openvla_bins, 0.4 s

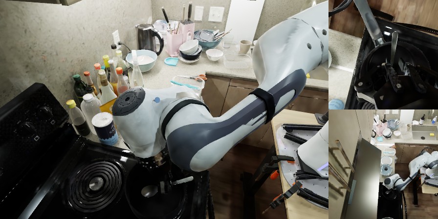R 15 224 552, 24 70 67, 3 69 -73, 30. Camera 686, 0 -72 -69

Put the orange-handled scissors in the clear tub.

152 68 174 129 117 143 214
